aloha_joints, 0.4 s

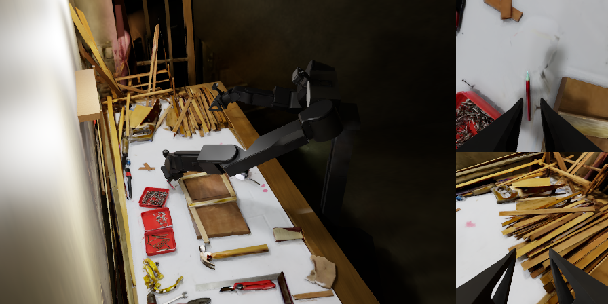R joints -17 41 10 -90 -41 -12 45, 528 -419 146, 81 -7 -58, -8 -100 0, 53. L joints 63 -10 -72 30 53 -30 -46, 628 89 31, 26 -29 -92, -78 -62 -2, 27. Camera 153 1562 1228, 12 -82 -56, -99 -14 0
[1.092, -0.171, -1.260, 0.517, 0.929, -0.525, -0.807, 0.27, -0.291, 0.718, 0.175, -1.565, -0.710, -0.212, 0.792, 0.53]

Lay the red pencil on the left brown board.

[1.104, -0.102, -1.284, 0.330, 0.902, -0.590, -0.728, 0.27, -0.291, 0.718, 0.175, -1.565, -0.710, -0.212, 0.792, 0.53]
